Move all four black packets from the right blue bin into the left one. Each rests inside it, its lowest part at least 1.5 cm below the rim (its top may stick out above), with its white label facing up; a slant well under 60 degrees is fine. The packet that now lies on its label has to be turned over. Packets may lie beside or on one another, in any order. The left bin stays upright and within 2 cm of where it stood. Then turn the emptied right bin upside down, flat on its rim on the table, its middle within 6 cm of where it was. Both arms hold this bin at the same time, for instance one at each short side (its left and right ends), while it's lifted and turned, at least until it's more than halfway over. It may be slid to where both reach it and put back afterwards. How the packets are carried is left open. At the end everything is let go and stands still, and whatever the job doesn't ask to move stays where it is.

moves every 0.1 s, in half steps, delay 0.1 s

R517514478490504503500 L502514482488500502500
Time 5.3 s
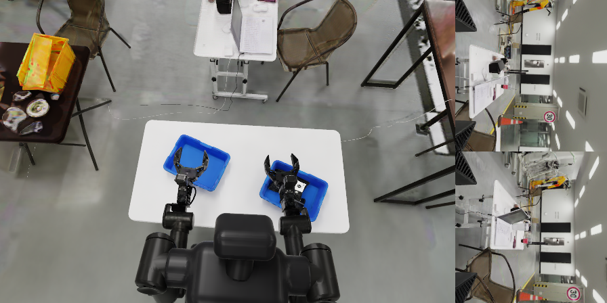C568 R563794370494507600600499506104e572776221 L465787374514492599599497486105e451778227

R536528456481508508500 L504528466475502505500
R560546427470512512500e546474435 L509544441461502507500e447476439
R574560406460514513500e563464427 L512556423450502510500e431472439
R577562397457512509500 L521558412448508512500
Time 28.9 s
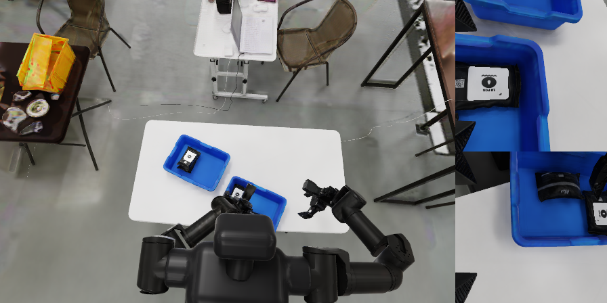C568 R594846314459591501541518589104e632737246 L515861330495586550588527462105e452779260

L496502501
L498502502
hold
hold
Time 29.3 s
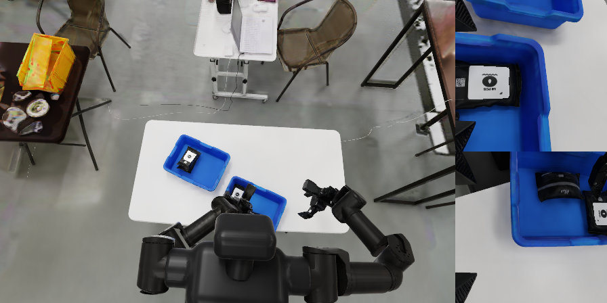C568 R594846314459591501541518589104e632737246 L515861330495586550588528462105e452779261

hold
L507524507
L514546514498502498500
L520560521498504498500
L519566525498504498500
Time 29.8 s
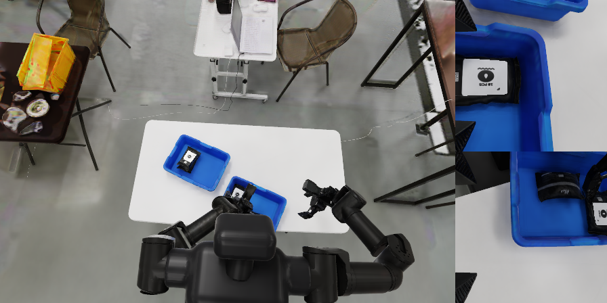C568 R594846314459591501541518589104e632737246 L517867331496587549588526461105e454778264

L518552518497502494500
L515536512497500492500e508490529
L522512501494500485500e491494523
L529496492492502481500
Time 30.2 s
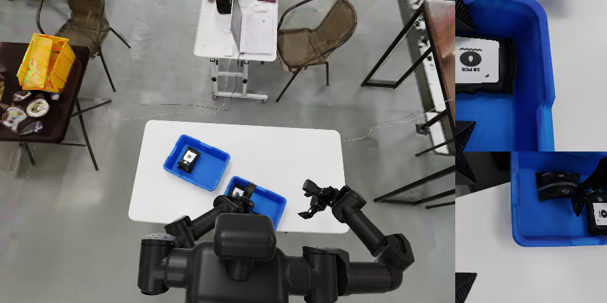C568 R594846314459591501541518589104e632737246 L522877334503589546590519460105e458776269

L532488490492500481500
L532490486492500481500
L506494487494500485500
L479496487495498491500e455500502
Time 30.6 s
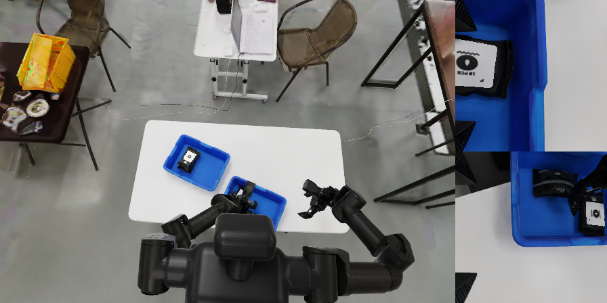C568 R594846314459591501541518589104e632737246 L527875332515590542591504458105e454776270

L473504491e461498505
L478508495
L493506495
L499502496
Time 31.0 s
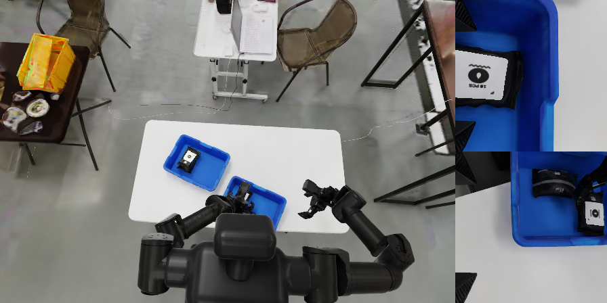C568 R594846314459591501541518589104e632737246 L523876330517590540591501459105e449776270

L500500496500502498460
L500502496500502498460
L498502498500500500460
L500500498500500500460
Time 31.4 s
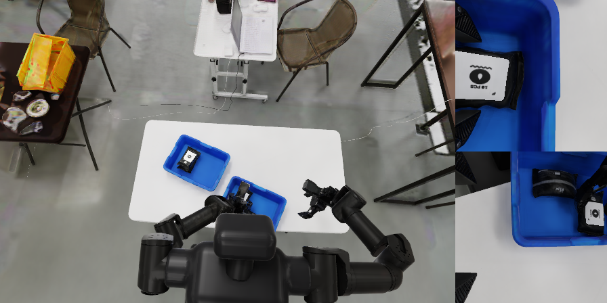C568 R594846314459591501541518589104e632737246 L523876330518590540591500459078e448776270

L500502498500500500475
L500502498500500500478
L500502498500500500478
L500502498500500500478
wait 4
L499468496
L497436494
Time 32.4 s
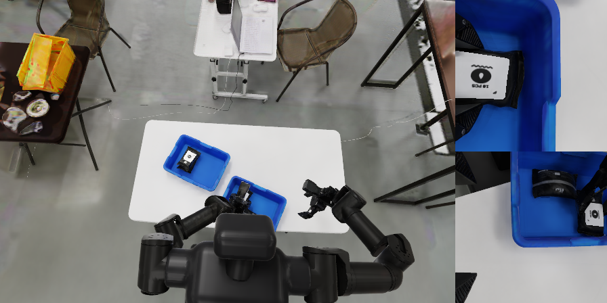C568 R594846314459591501541518589104e632737246 L523875329518590540591501459068e447776269

L491394507
L484368516
L449394554
L419430585
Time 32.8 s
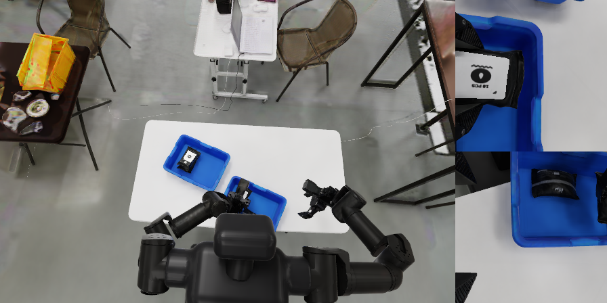C568 R594846314459591501541518589104e632737246 L520856329518590539591500458068e438775269

L392462607
L395474612
L391482611
L390482609
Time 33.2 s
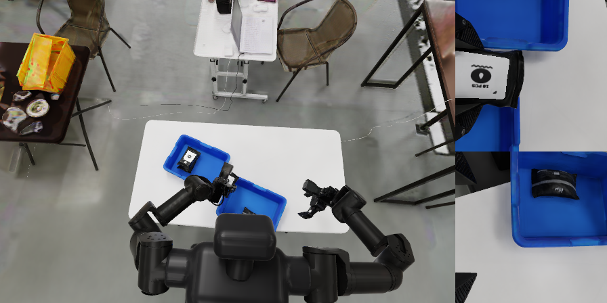C568 R594846314459591501541518589104e632737246 L500850347519590539591499458068e427768277

R469504492502500502500 L389484611
R439508484501502504500 L389486611
R395514469501502510500 L412532590
R370518462501500512500 L435578567
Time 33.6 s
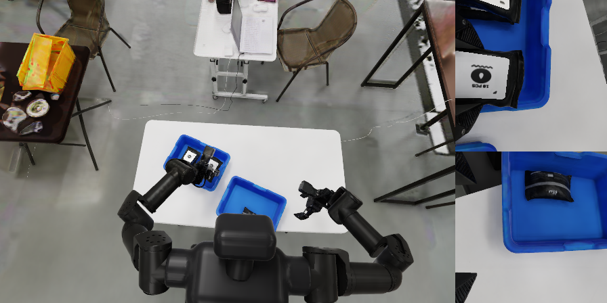C568 R586847313458591503542517589104e631739245 L479850367519590540591500458068e421761285

R357520454500500514500 L471604525
R356518456500500514500 L491602509
R363528455501500512500 L504576500
R366538459501500512500 L502548500
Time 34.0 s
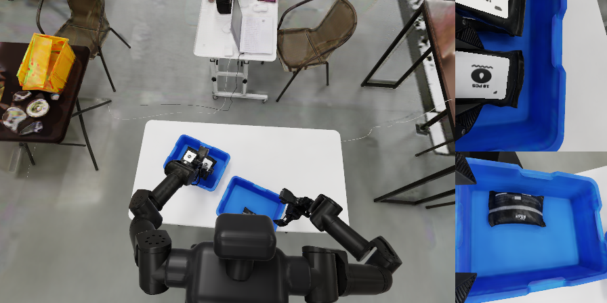C568 R560851306451587505542518589104e626747243 L473870372518590540591500459067e429762289

R401550468499500508500 L503518508500500500519
R438558480 L503500508500500500519
R473536491 L505492511502500500516
R486510496 L503494508502500500507
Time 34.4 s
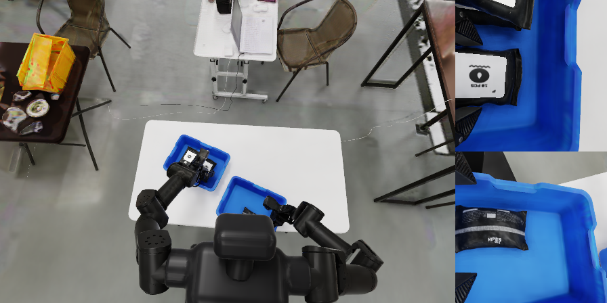C568 R544861301448585505541520589104e618757242 L473875372518590539591500459082e434763290

R498500504 L503494506
L503494506
L501494506
L500496504
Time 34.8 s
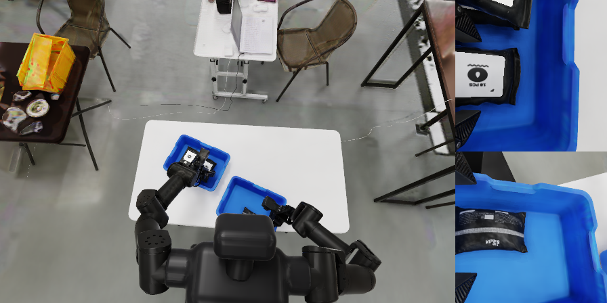C568 R543861301448585505541520589104e617758242 L473875372518590540591500459086e434763290

hold
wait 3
R485524504498502502500 L497476494
R473548509496504503500 L494454487
R461560507494506503500 L491424479
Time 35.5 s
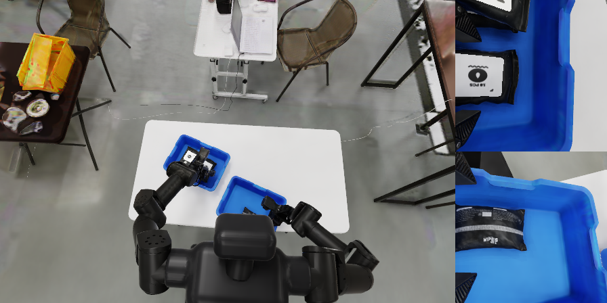C568 R541864302447585505542521588104e614760243 L473871372517590540591501459086e430762289

R460562511496506503500 L490404470
R472546517502504500500 L493416479
R490532519509502495500 L494438483
R503510527515500492500 L499472488
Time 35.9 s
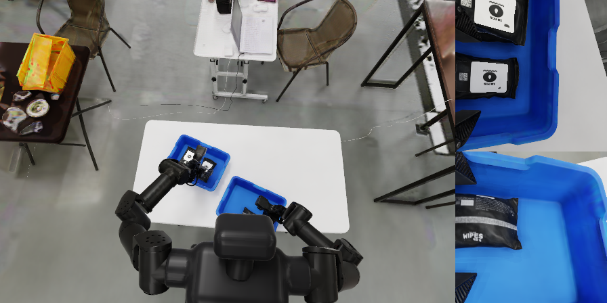C568 R536875305447585507545521587104e606766246 L471854368517590540591501459086e418759285

R512496532517500492500 L499494496
R518492532517500492500 L500504496
R523492529517500490500 L502502496
R518494498513500492500 L502502496
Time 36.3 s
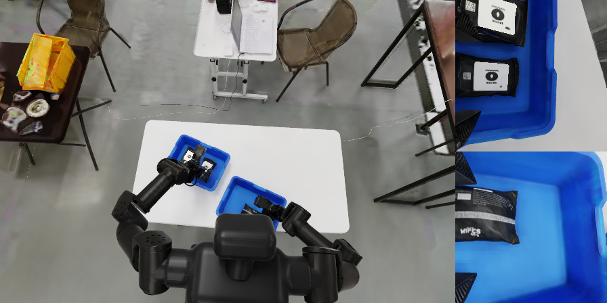C568 R538875312452586518546507589104e606766245 L470852367518590540591501459086e415758284

R515496464507500495500 L500502496
R514508451 L500502496
R515516458
R511512477
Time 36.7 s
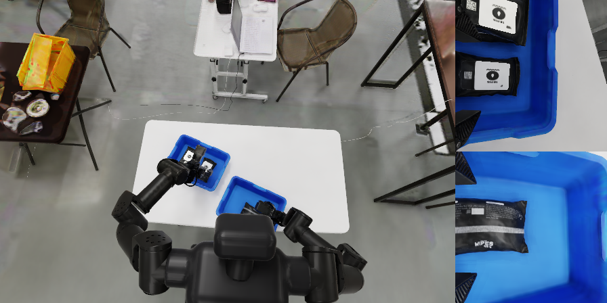C568 R540874308455586523546500589104e608765241 L470852367518590540591501459086e415758284

R507508489
R504502497502500500460
R502500496502500500460
R505502495498500498460
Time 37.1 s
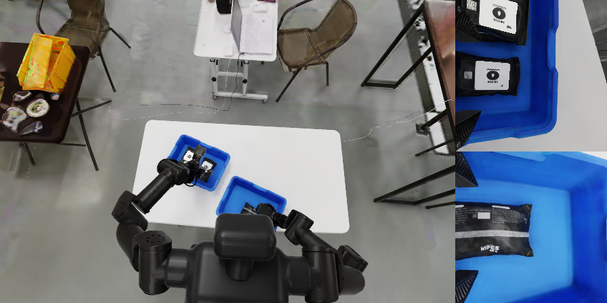C568 R541875306455586523546500589092e609765240 L470852367518590540591501459086e415758284

R504502497498500498461
R500500498500500500476
R500502498500500500481
R502502498500500500481
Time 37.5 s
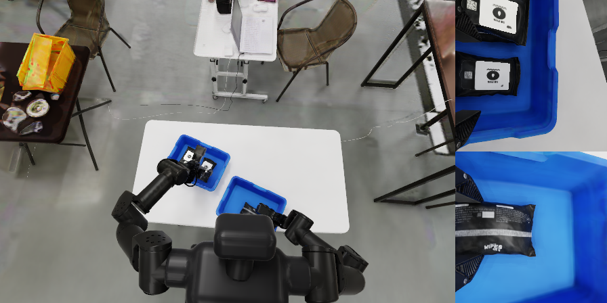C568 R541875306455586523546500589064e609765240 L470852367518590540591501459086e415758284

R502502498500500500481
hold
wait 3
R502472500
R504442502
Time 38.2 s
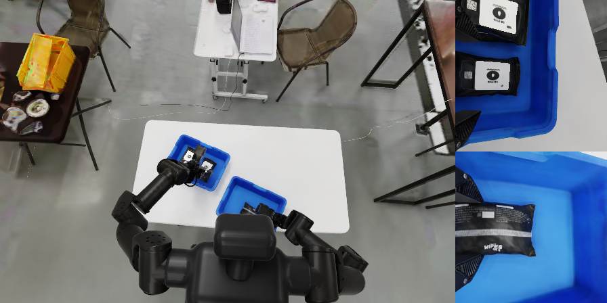C568 R542875305456587523546500589064e610764239 L470852367518590540591501459086e415758283

R498396516500500504490 L508488487503494488519
R498370520 L516478472509488475519
R479370524490498519490 L517468446515482464515
R459380521476500533490 L523462428518480454506
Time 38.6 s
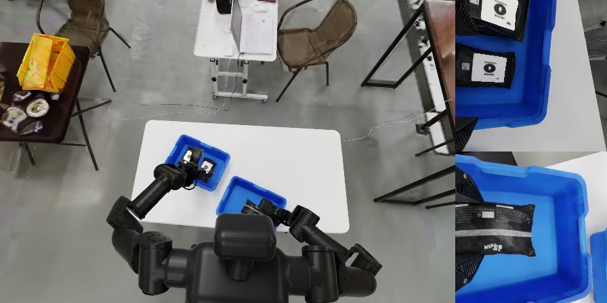C568 R541856306453586519546506588064e617758239 L473847365527584547593491464101e410759276

R458408533471502539490 L524462418516480450500
R451428534470502543490 L527464413514478449500
R448444532469504542490 L527464415516478450500
R444442531468504544490 L529466413516478450500
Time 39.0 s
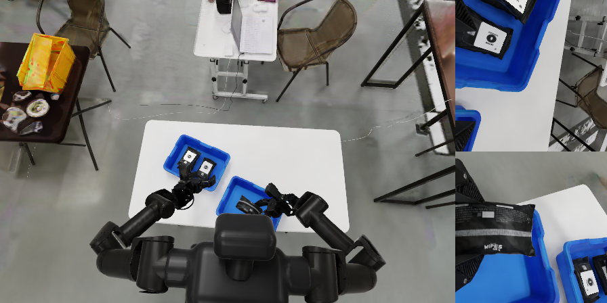C568 R532839307430571499540540582064e617757245 L479836352545562565589461475105e401759253

R442442529466504544490 L529466415514478451500
R444444529466502544490 L532462417516478450500
R442442529466502544490 L530460421516478450500e555526396
R442442527466504544490 L528466419514476449500
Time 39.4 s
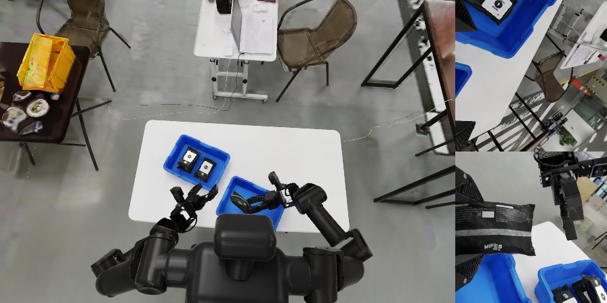C568 R521828310411543485523572566064e609762254 L485824338552532580572433480105e405761233

R440442525466504544490 L526462425516476450500
R441444523464502544490 L529462425516476450500
R441444521464502544490 L529462425516476450500
R441444521464502544490 L533462426516478450500
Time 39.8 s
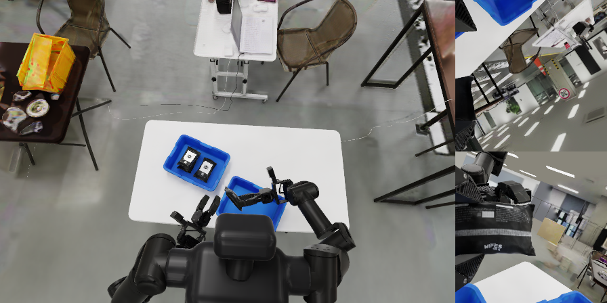C568 R511817314402507480498590543064e598767262 L490814324543501590546414479105e420766216

R451454518473500535490 L527472443511482459500
R460464515481500526490 L522478456508486471500
R478478511490502515490 L511488477506492485500
R489490505 L507500491
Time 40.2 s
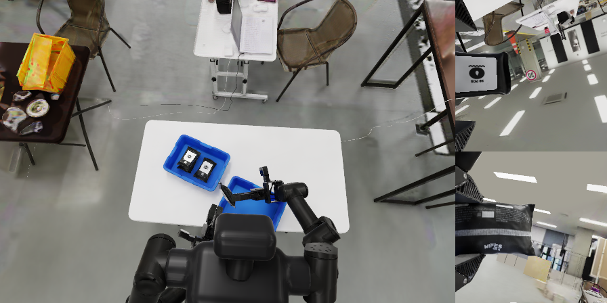C568 R503810316403482482478594526064e588769268 L494807313530483594525406475105e435768208

R496492503
R496492503
R496492503
R496492503
R498494504
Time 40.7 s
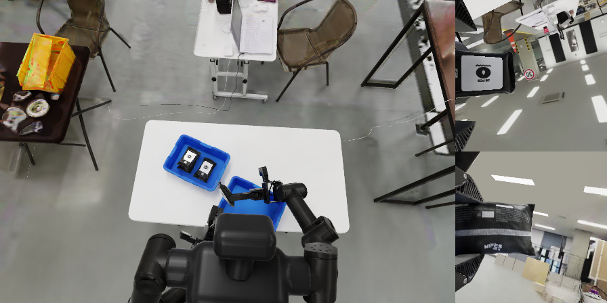C568 R502809316403481482477594525064e587769268 L495808312529482594524406475105e436768208

R500496502
hold
hold
hold
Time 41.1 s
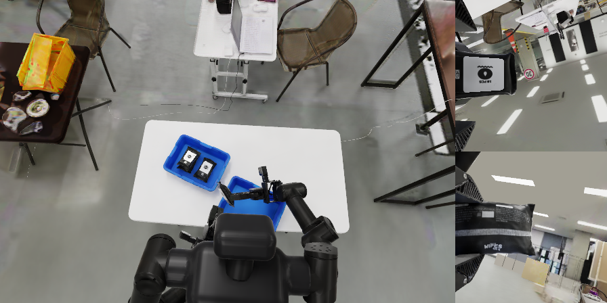C568 R502809316403481482477594525064e587769268 L495807313529482594524406475105e437768208

hold
L507496525
L516494548
L519488561500502500500
L519488561e497520542
L515486554
